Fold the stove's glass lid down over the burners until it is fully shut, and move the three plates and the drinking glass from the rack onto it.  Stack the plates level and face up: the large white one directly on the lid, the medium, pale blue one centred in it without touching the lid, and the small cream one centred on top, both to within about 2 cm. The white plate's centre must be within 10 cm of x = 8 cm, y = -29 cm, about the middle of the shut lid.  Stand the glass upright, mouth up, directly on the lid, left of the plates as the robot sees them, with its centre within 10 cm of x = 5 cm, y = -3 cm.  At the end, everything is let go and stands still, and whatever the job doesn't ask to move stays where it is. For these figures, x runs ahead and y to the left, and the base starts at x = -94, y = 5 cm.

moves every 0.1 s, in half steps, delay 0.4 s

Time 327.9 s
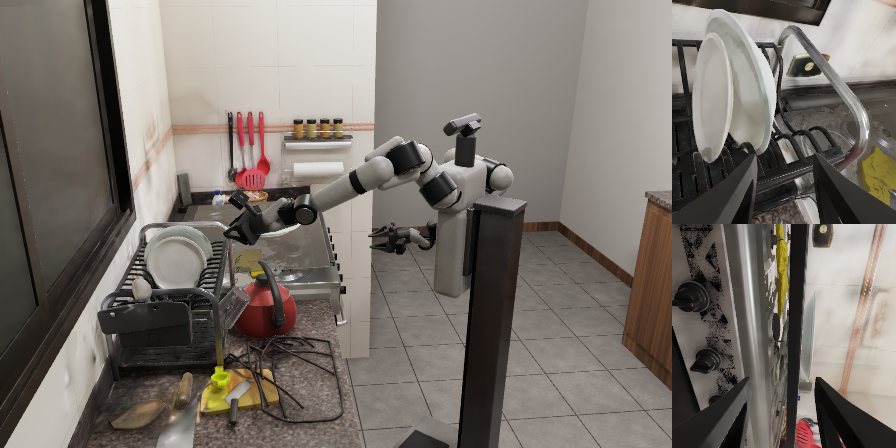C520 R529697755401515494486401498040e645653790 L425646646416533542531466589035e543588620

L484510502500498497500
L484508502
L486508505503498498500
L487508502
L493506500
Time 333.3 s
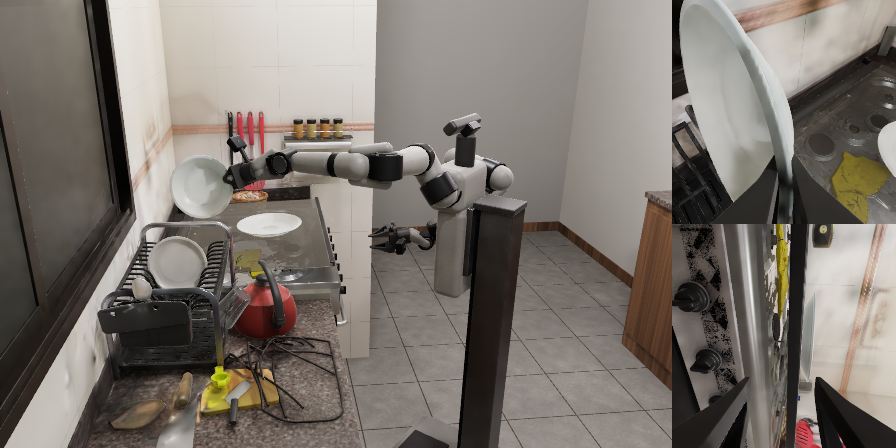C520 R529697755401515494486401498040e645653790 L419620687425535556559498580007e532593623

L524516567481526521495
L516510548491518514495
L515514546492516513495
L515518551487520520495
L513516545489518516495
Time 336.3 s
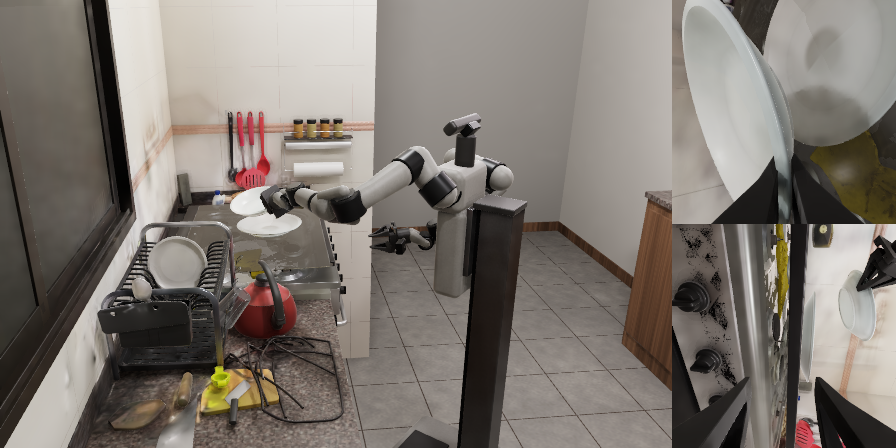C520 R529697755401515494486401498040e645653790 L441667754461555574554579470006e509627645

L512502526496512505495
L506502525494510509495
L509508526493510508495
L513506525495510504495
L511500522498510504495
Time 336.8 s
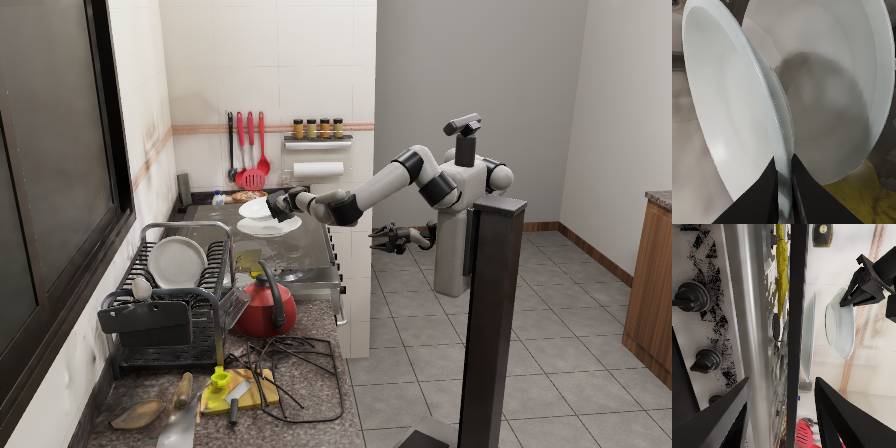C520 R529697755401515494486401498040e645653790 L445675762465560572544579456006e507631652

L507496520498508504495
L508500517498506504495
L510500517498508504495
L510500517498508504495
L507496512498506501495
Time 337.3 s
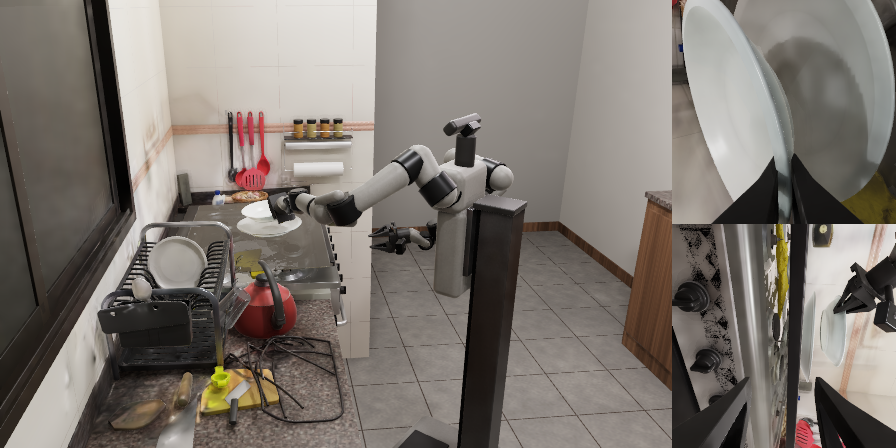C520 R529697755401515494486401498040e645653790 L445678766466562571537578450006e507633656

L506492508
L505490506
L505488506
L505488506
L505488506
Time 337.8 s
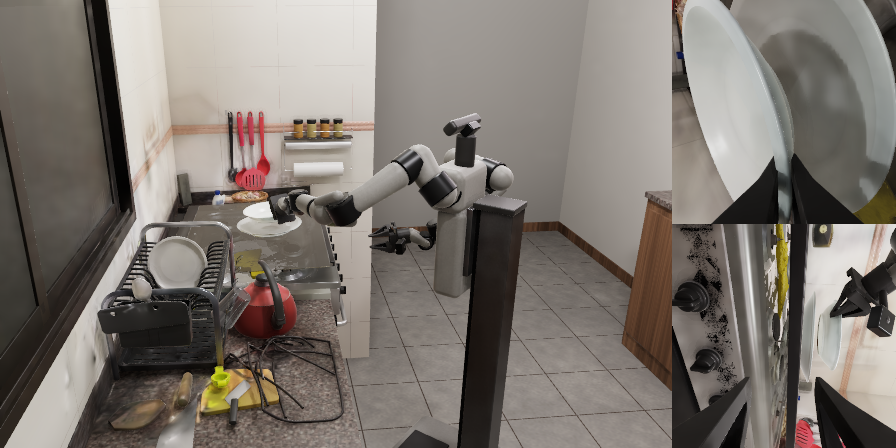C520 R529697755401515494486401498040e645653790 L446680768467563570534578447006e507633658

L502492503
L502496503
hold
hold
hold
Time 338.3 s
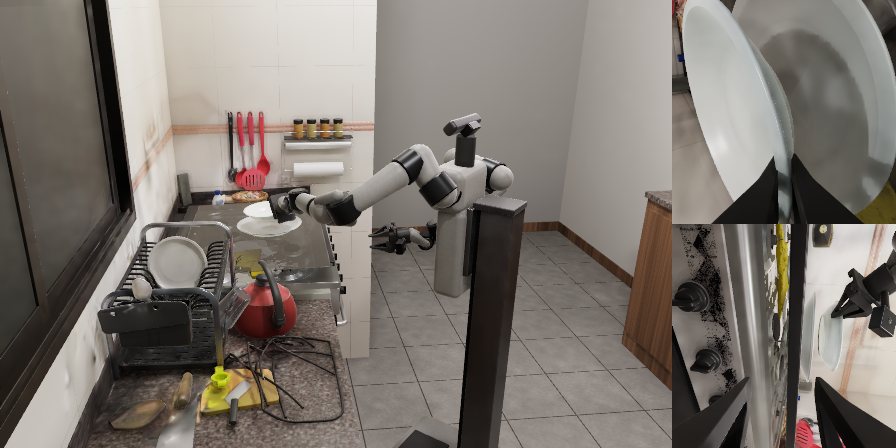C520 R529697755401515494486401498040e645653790 L446679768467563571533578447006e507633658

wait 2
L498518501
L497534502498500501495
L498532501
L501530504
L498524504500500503495
L500522507
L502518503
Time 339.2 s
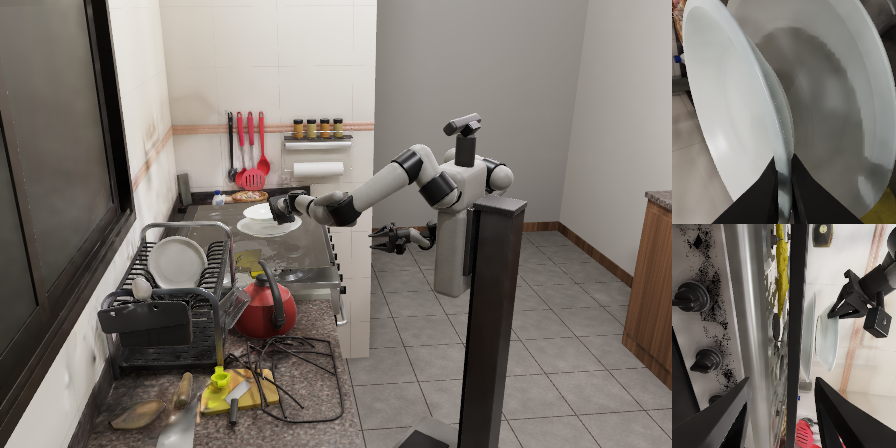C520 R529697755401515494486401498040e645653790 L446682769468564570533577446006e506634659

L501516502
L501516502
L501518502
L501514502
L501514502
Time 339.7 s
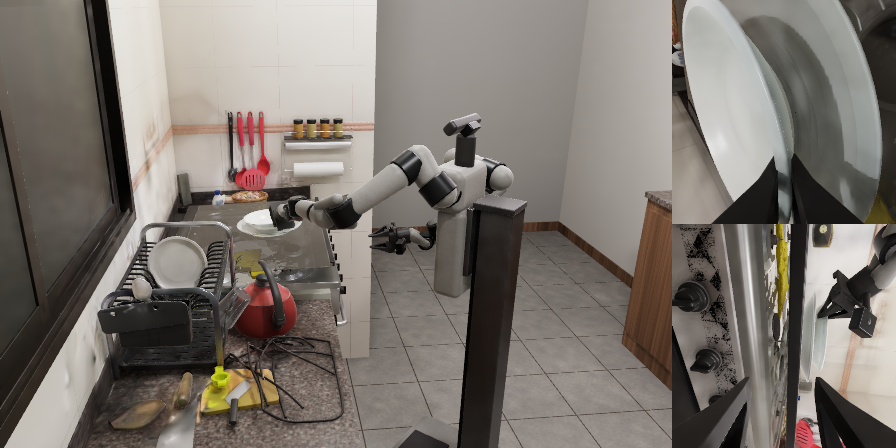C520 R529697755401515494486401498040e645653790 L446687769467564569533577445006e507637661

L501514502
L503512500
L503508500500502500514
L503506500500502500511
L502506499500500500509
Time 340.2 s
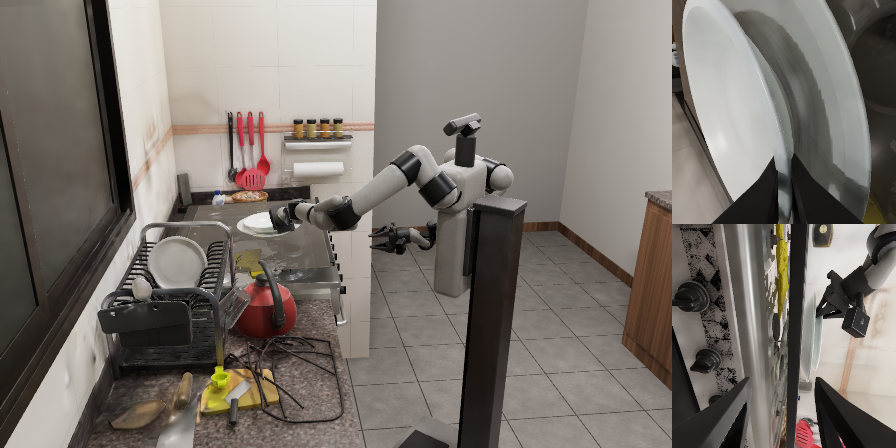C520 R529697755401515494486401498040e645653790 L445690770467564569533577445006e507638662

L500504497
L500506497
L499506496
L500504497
hold
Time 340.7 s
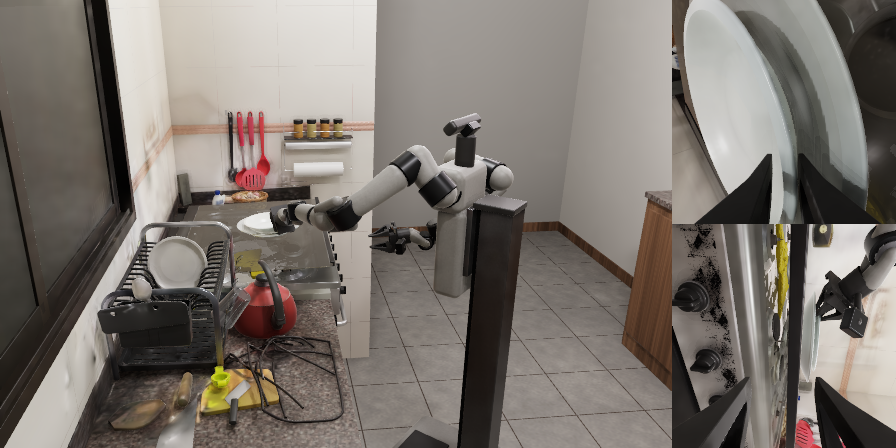C520 R529697755401515494486401498040e645653790 L446690770468564570532577445016e507638662

hold
hold
hold
L507482480
L517464460
L522450446504494495518
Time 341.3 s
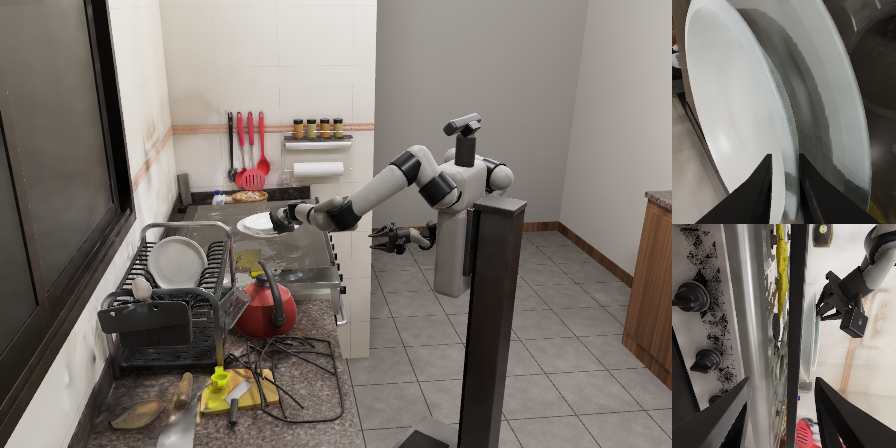C520 R529697755401515494486401498040e645653790 L445690770467563570532577445016e507637660

L514440442506486495518
L515434444511482492511
L515436444513478490500
L508440437515472486500
L507442435518470484500
L501450432519468486500
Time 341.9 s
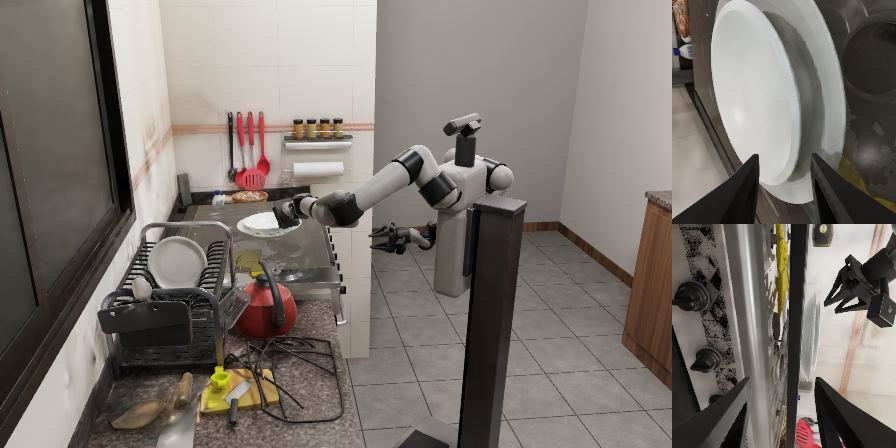C520 R529697755401515494486401498040e645653789 L450680761465561571537579450032e508630651

L499456428519468486500
L496458428519468486500
L493460428519468486500
L495476454510480490500
L495474454510480490500
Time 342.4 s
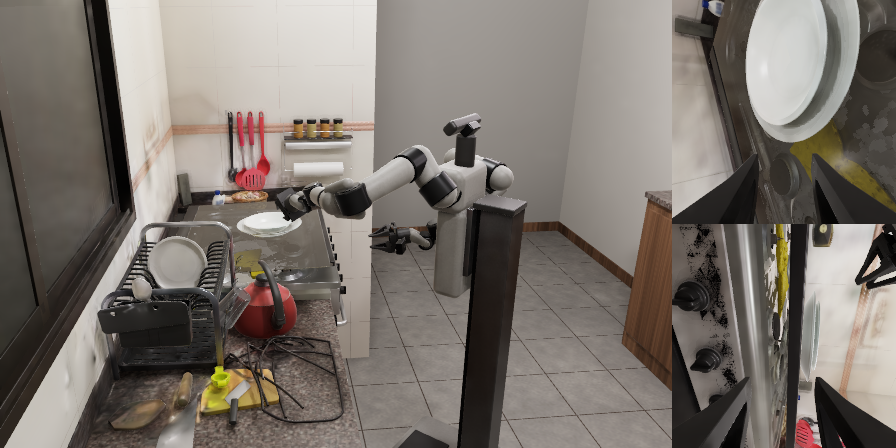C520 R529697755401515494486401498040e645653790 L453667747455555570556579474033e513619638

L498468444516474488500
L498472457511480492500
L494472452511480492500
L499470446518474487500
L499470456512482493500
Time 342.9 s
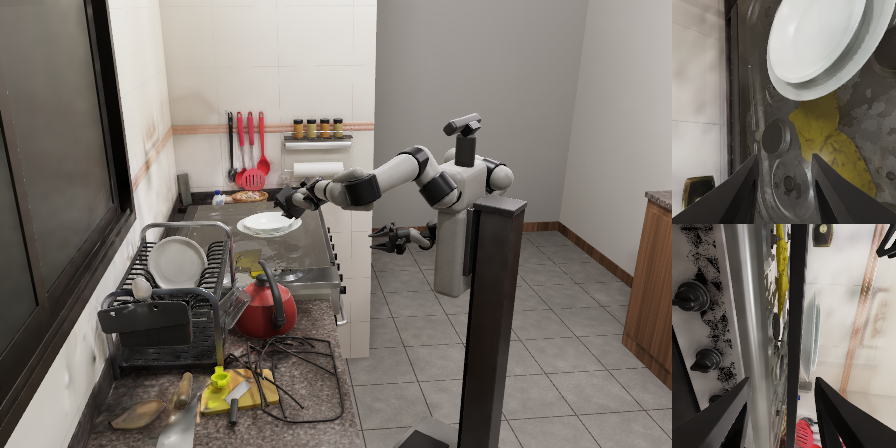C520 R529697755401515494486401498040e645653790 L452660733445551566568573500033e519610630

L499472456511482492500
L503470448518476487500
L503472460513482490500
L496468458512480493500
L499468448518474487500
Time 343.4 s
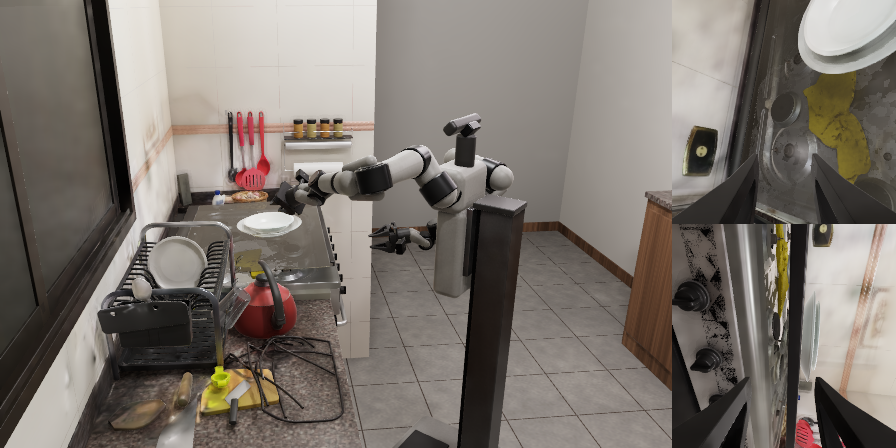C520 R529697755401515494486401498040e645653790 L450653721436549560571567521033e526601625

L502474459514482492500
L494474455512482493500
L492480446518478487500
L491480452516480491500
L483478448514480495500
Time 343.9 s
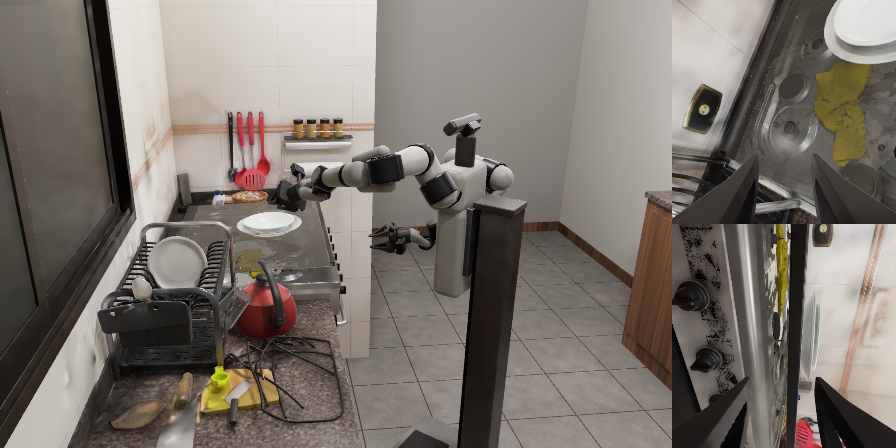C520 R529697755401515494486401498040e645653789 L450647709430548552571556543033e533595622

L478488437514478489500
L475488434514478489500
L475488436514480492500
L475494439516480491500
L471498432516480488500
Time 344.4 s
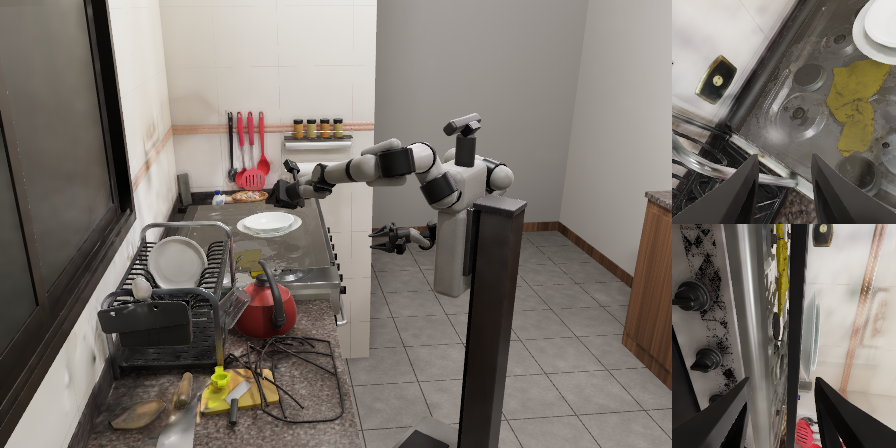C520 R529697755401515494486401498040e645653789 L448643698426549546567545559033e539590620

L471496432517480490500
L471496432516478491500
L471496434516480491500
L472496436517480490500
L471498432517478490500
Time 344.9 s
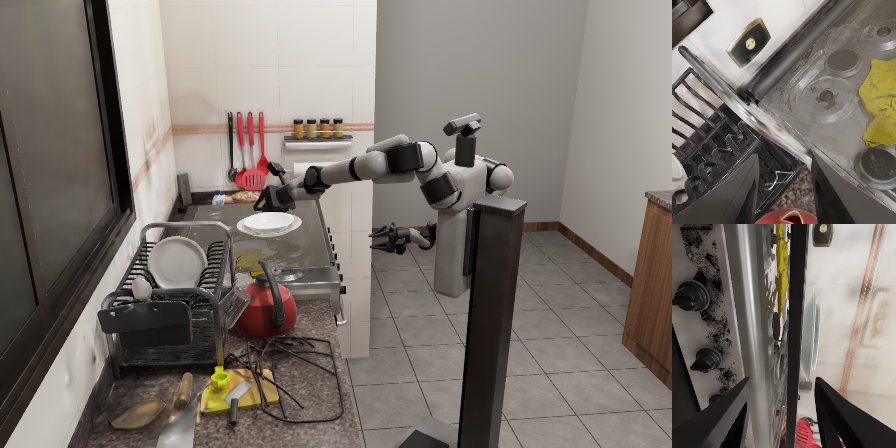C520 R529697755401515494486401498040e645653789 L441642682422550537557532576033e544587619

L473498433514480489500
L471500434514480489500
L471502432516480488500
L471500437517480490500
L467506442514482489500
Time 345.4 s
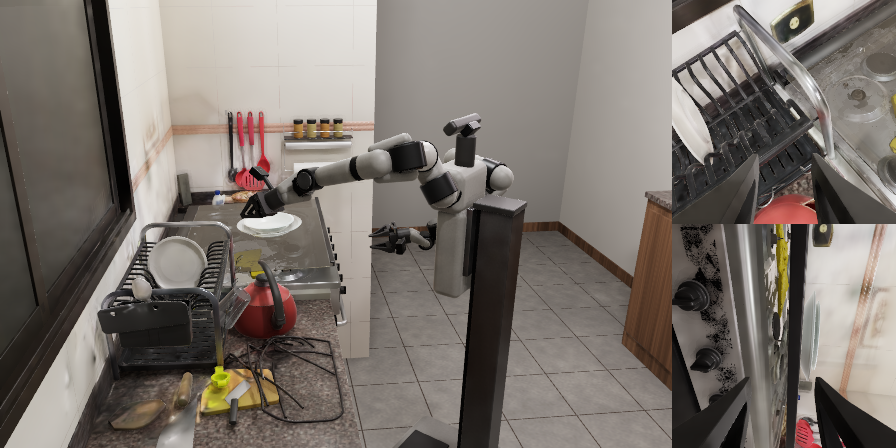C520 R529697755401515494486401498040e645653789 L434642665419552528543518589033e545587619

L464512452514484489500
L468518464513486490500
L482514486508494494500
L483516500506500498500
L479518506506500498500
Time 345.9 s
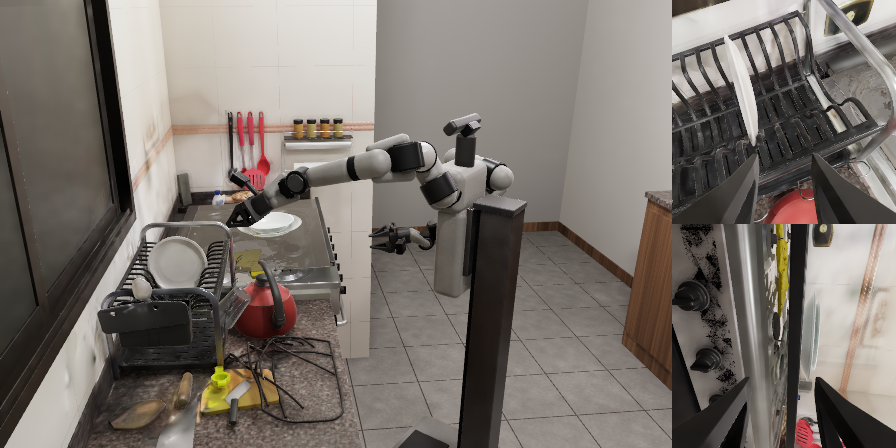C520 R529697755401515494486401498040e645653789 L426642646419556518525505597033e544587619

L477522502
L479518506504500499500
L484514505
L486510505504500499500
L486508505
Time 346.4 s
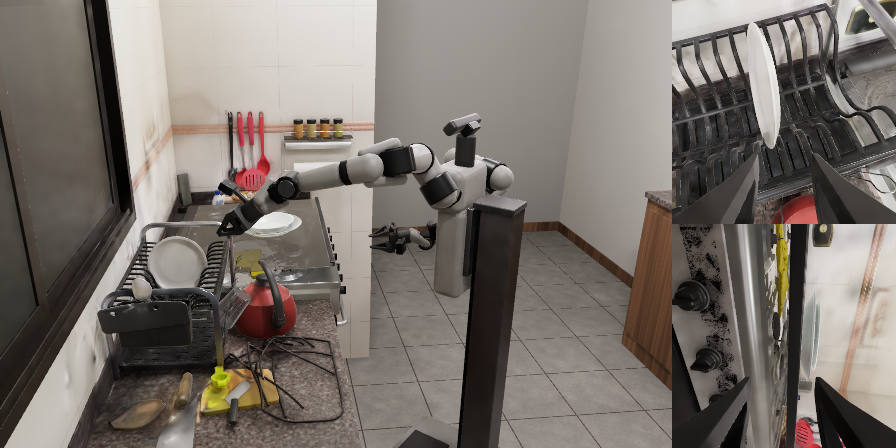C520 R529697755401515494486401498040e645653789 L420646641421559515519500598033e538590621

L486508505
L486510505504500499500
L490506507
L495502506
L498500504
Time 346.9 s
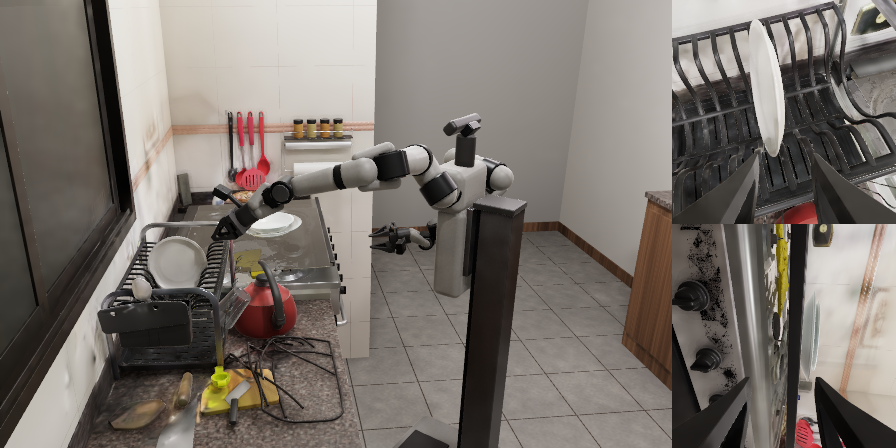C520 R529697755401515494486401498040e645653789 L418649641421559515518499598033e535593621

L498500504
L499500506
L499500506
hold
hold
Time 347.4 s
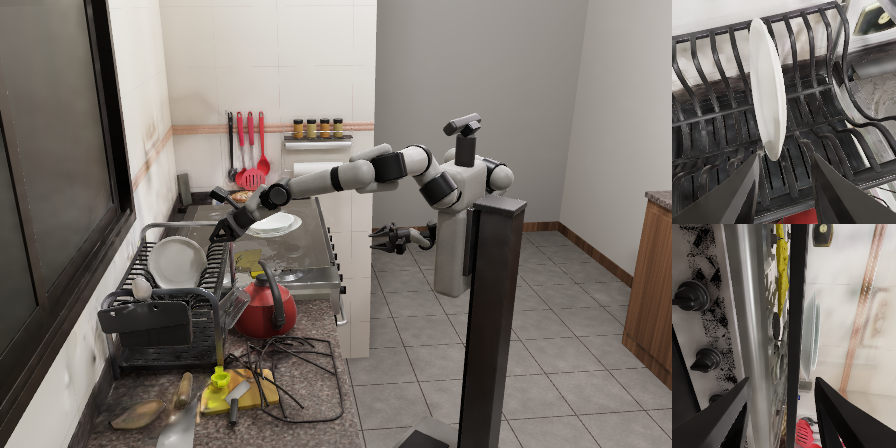C520 R529697755401515494486401498040e645653789 L416650641421559515518499598033e534594622

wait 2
L480514500
L464528499502504499500
L470532503
L478534504
L478522507
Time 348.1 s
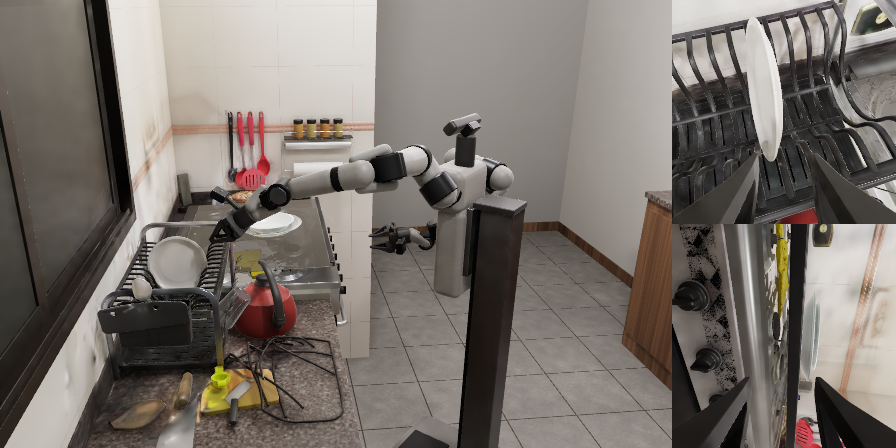C520 R529697755401515494486401498040e645653789 L415650642421559516518497598033e533595622

L480518503
L490516503
L491514502
L488510501
L488510501
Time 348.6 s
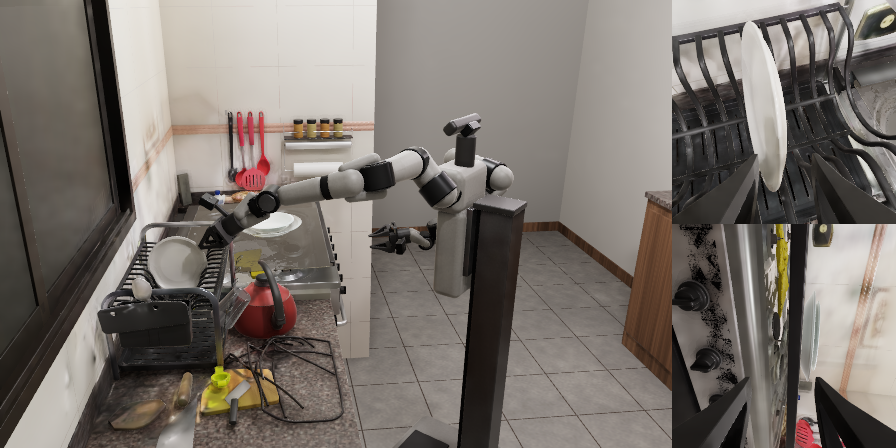C520 R529697755401515494486401498040e645653789 L407656642421559518519496598033e526601624

L490512503
L490512503
L491512502
L496508501497500500467
L499504498497500500467
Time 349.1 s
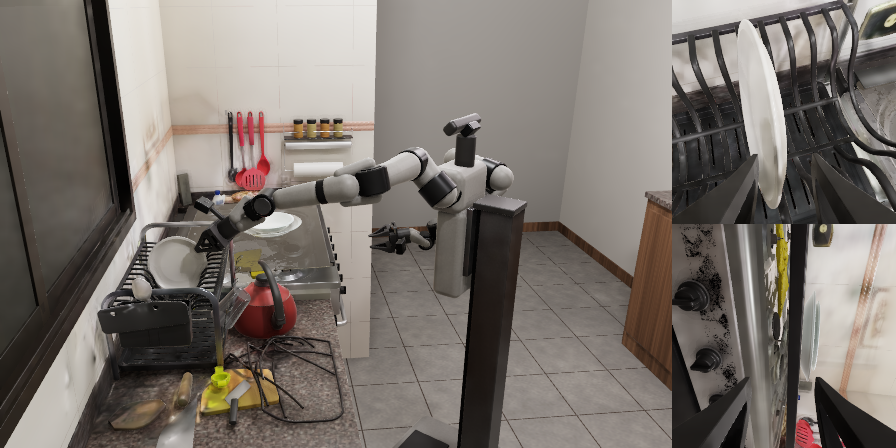C520 R529697755401515494486401498040e645653789 L405658643421559518520496598033e524604626

L500500497498500501480
hold
L502502503
L501500504
hold
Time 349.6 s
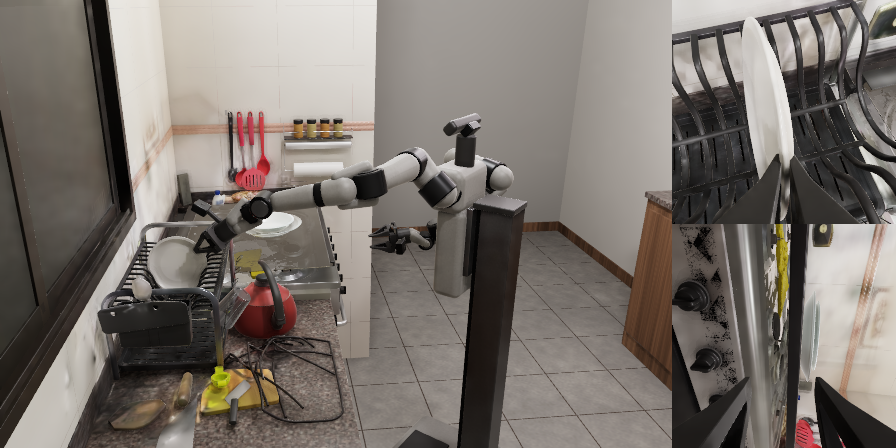C520 R529697755401515494486401498040e645653790 L403659642421559517519496598004e522606627

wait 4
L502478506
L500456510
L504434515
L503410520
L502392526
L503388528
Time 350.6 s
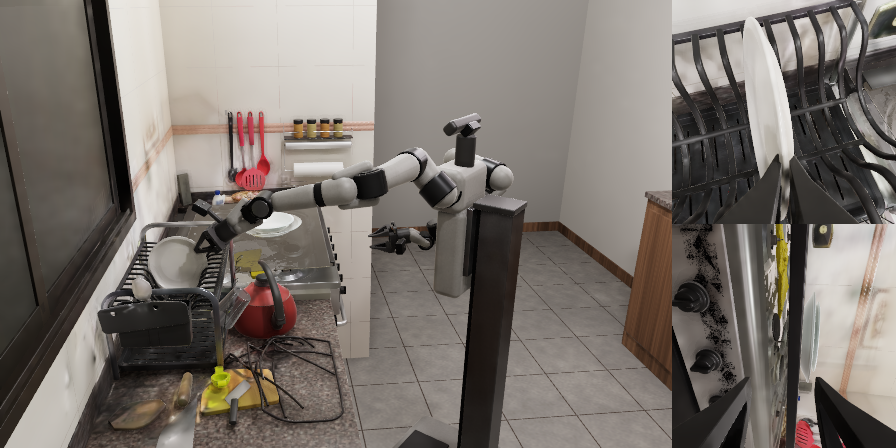C520 R529697755401515494486401498040e645653790 L404659642421559517519497598004e523605626

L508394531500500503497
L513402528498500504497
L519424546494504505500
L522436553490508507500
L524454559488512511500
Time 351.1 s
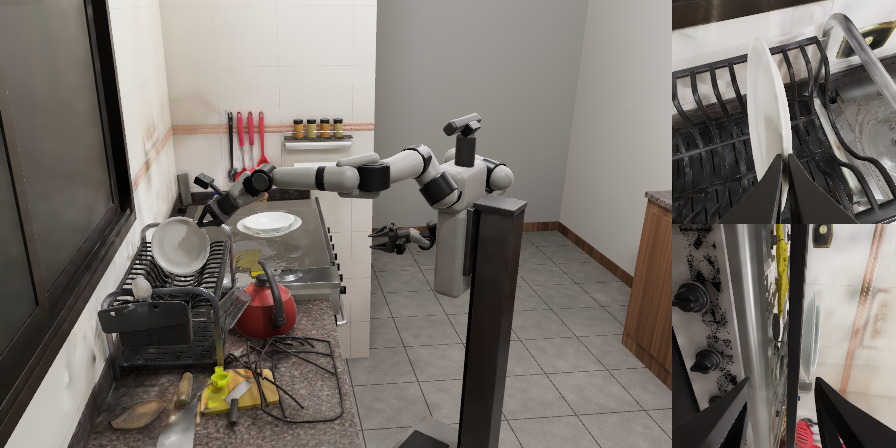C520 R529697755401515494486401498040e645653790 L405640649422559519521497598002e525600626

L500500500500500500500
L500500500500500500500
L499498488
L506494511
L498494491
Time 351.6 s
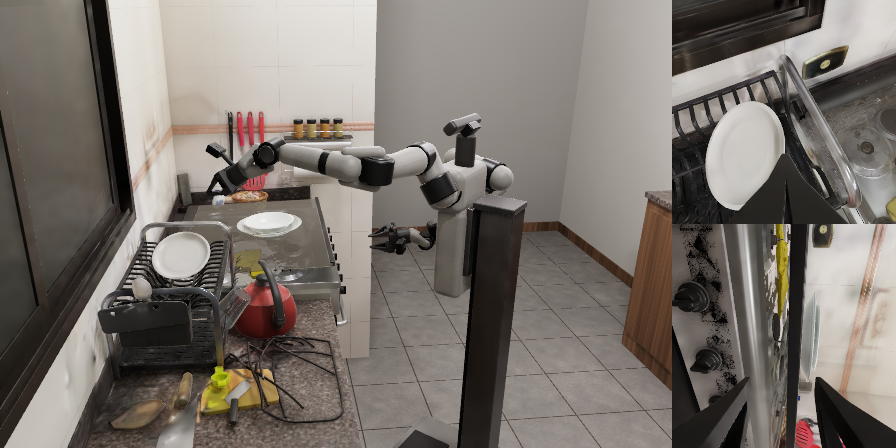C520 R529697755401515494486401498040e645653790 L410624664420556524530502595000e527596626

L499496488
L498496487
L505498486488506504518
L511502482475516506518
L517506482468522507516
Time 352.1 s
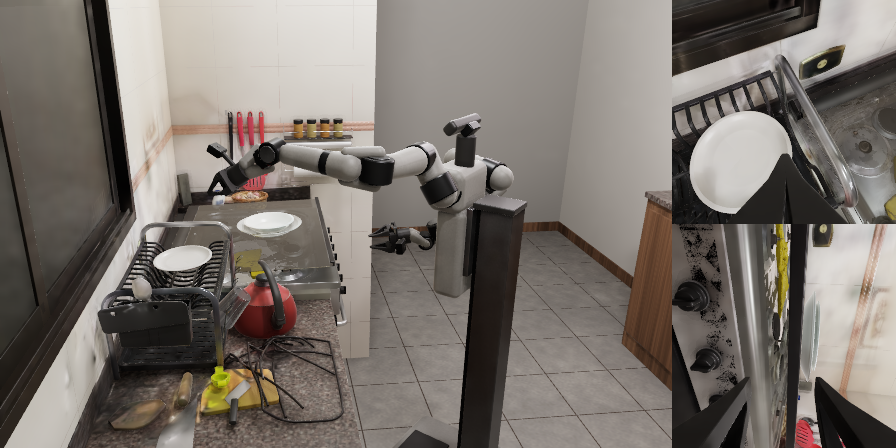C520 R529697755401515494486401498040e645653790 L410625664421556524531502595000e527596626

L517506482468522507500
L517512480468520507500
L516512481470522507500
L516508481470522507500
L517508480468520507500
L518510481468522507500
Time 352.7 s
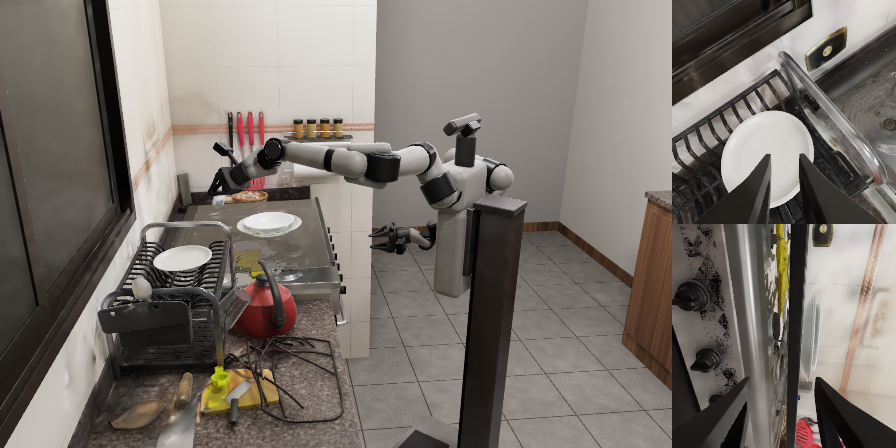C520 R529697755401515494486401498040e645653789 L413624661420556523543525587017e531593624

L518510484468522507500
L516514478468520507500
L516516481470522507500
L513526478469522505500
L508534474468522507500
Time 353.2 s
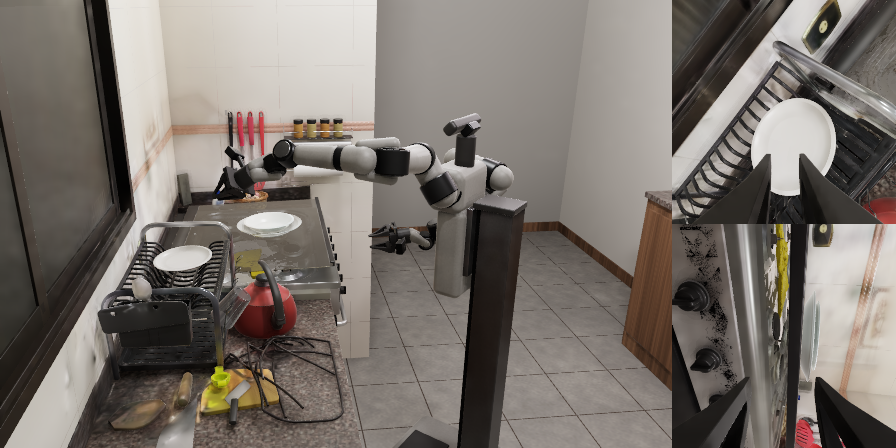C520 R529697755401515494486401498040e645653789 L416626657421557524555549567017e536590622

L504546475468522507500
L503558470468522504500
L500564470468522504500
L498562467469520505500
L496562461469518505500
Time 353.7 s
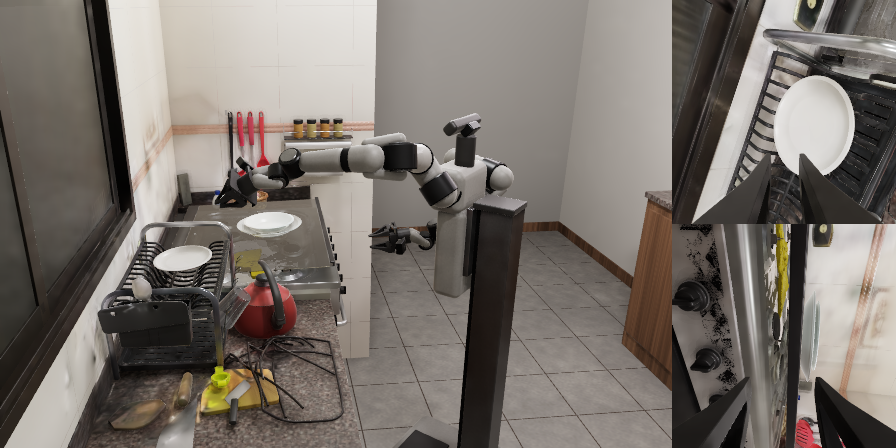C520 R529697755401515494486401498040e645653789 L418630653421556523561569539017e540587621

L495560464470518507500
L493558470475516506500
L492556476479512506500
L494534485488506504500
L496532498496506501500
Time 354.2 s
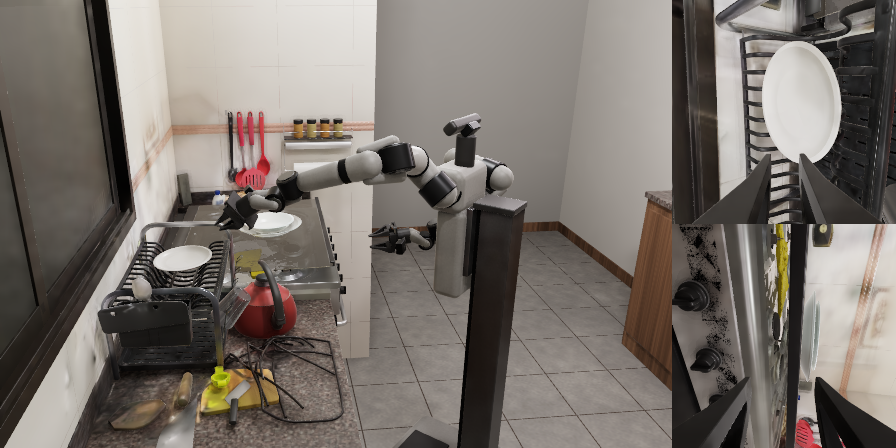C520 R529697755401515494486401498040e645653789 L418645648423559524562578507017e538589621

L493530498496504501500
L491532494494502502500
L494522499
L493514500
L492510496
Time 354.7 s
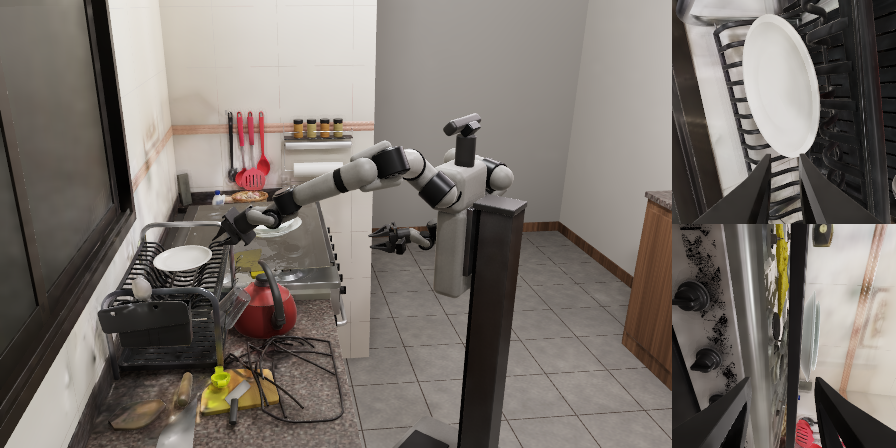C520 R529697755401515494486401498040e645653789 L417654643423560522559580492017e535592622

L492514499
L494516499
L492512499
L492512496
L493508498
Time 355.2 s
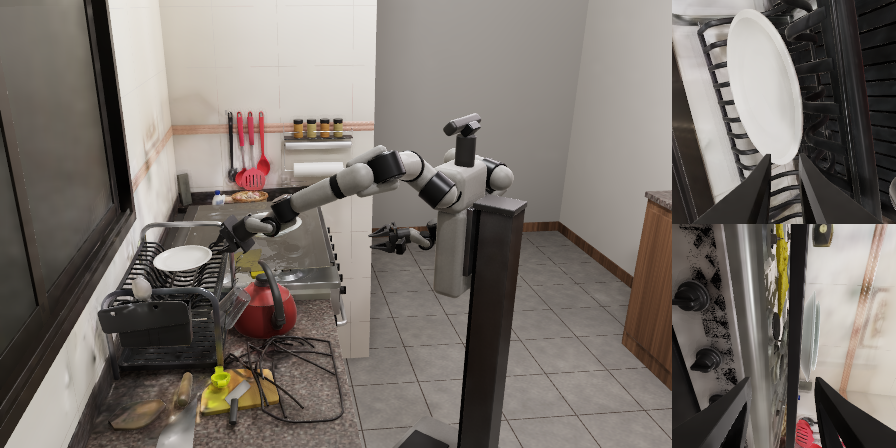C520 R529697755401515494486401498040e645653789 L416660643423560522559580489017e532594622

L496504498
L496498495
L496496495
L496496495
L498498497
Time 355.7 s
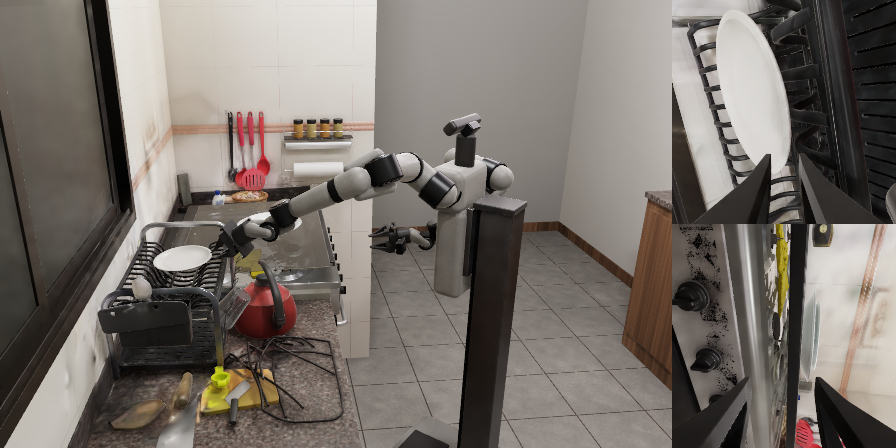C520 R529697755401515494486401498040e645653789 L415663644423560522560580489017e531596622

hold
hold
hold
hold
L491506502
L484512505
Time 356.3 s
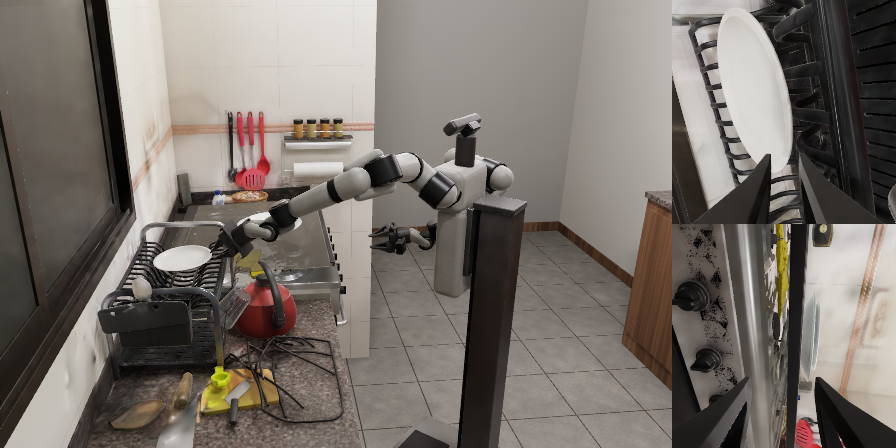C520 R529697755401515494486401498040e645653789 L415663643423560522559580489017e530597623

L482518509
L484522509
L492514506
L494514505
L492512503
L491514504
L492516506
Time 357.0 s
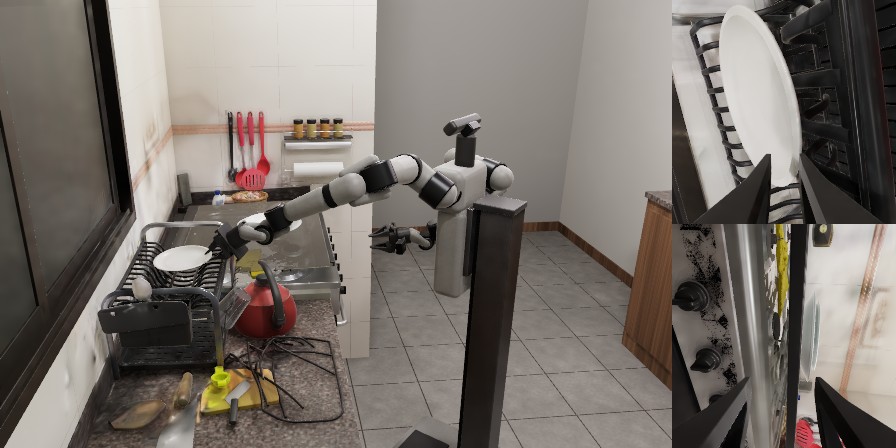C520 R529697755401515494486401498040e645653789 L411665644421558522557581490017e528601623

L492516506
L492518506
L498518504
L502512503499502496483
L504508502499502496483
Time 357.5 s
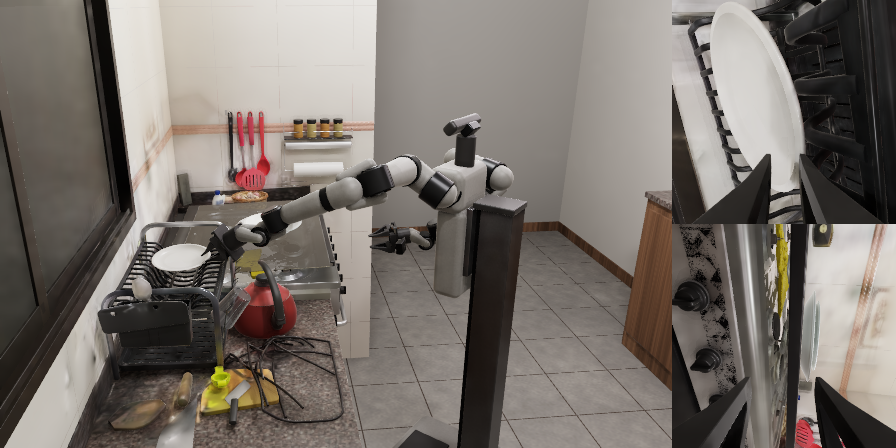C520 R529697755401515494486401498040e645653789 L408666645421558521557582490017e526603623

L504504502500502497494
L502504503
L502502503
L502502503
hold
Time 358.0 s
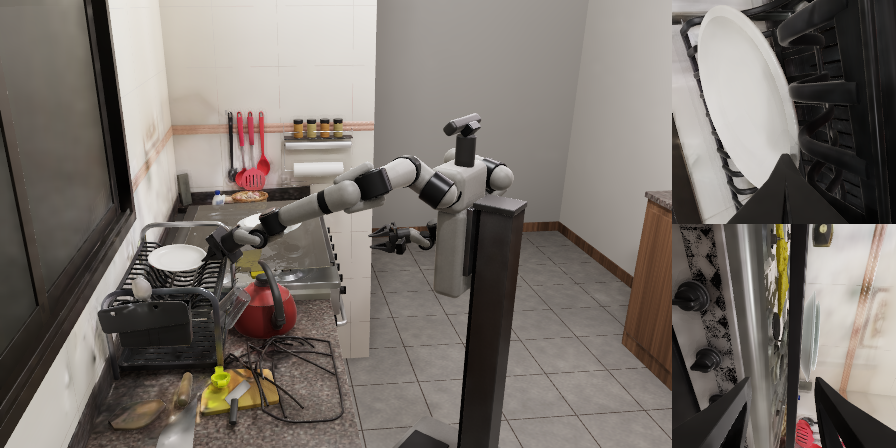C520 R529697755401515494486401498040e645653789 L407668645422558521557581489000e525605624

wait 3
L501490502499500496500
L500482503
L492478509493502488500
L484480512489502478500
L477482512488502477500
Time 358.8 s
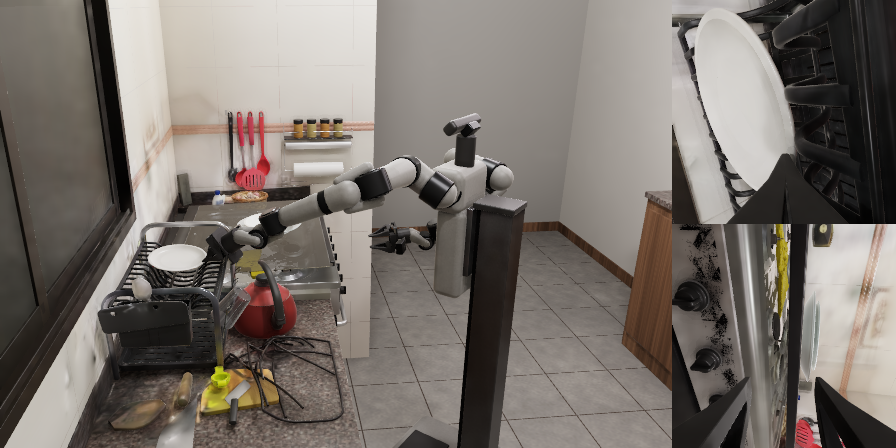C520 R529697755401515494486401498040e645653789 L407669645423560522559580489000e524606624

L482498509489500478500
L489506506493500488500
L494510505497500492500
L494506499
L494508499
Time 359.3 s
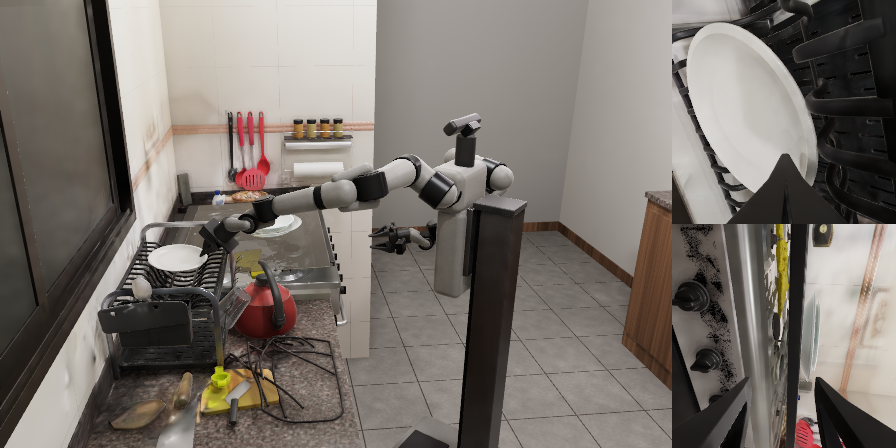C520 R529697755401515494486401498040e645653790 L404666648435574518572567481000e522607625

L499512498
L498510497
L496512495
L498508497
L499504498
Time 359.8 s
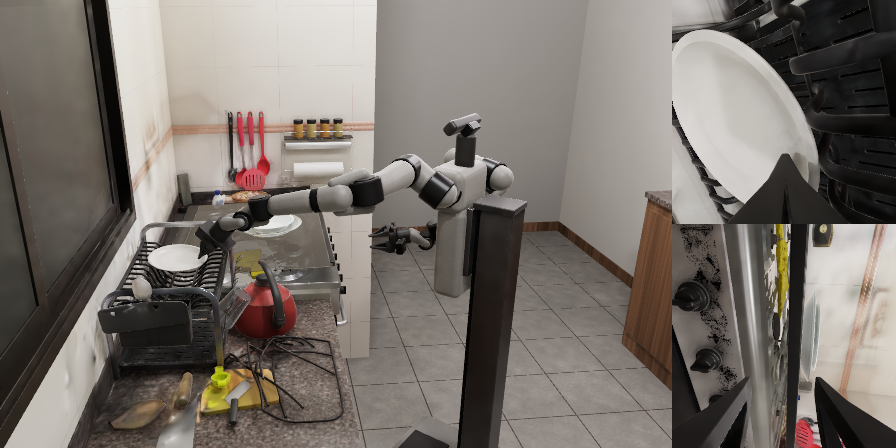C520 R529697755401515494486401498040e645653790 L404668649438577518574564480000e520611626

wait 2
L502498499
L504498499
L509498498
L512496499
L513496498
